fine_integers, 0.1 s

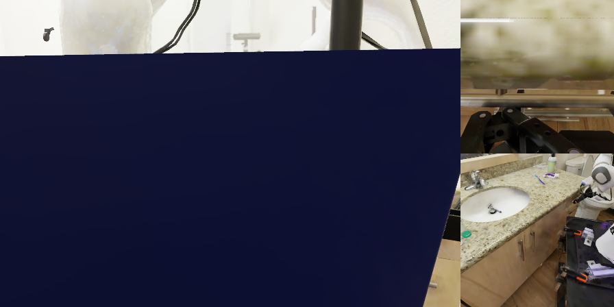R 518 96 -126, 32 51 -80, 84 -54 -1, 88. Camera 57 -594 232, 19 96 -23, 98 -20 0
51846,9589,-12591,-23853,-12914,-7962,8820

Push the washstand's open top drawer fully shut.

50468,6619,-10650,-23737,-13033,-8165,8820
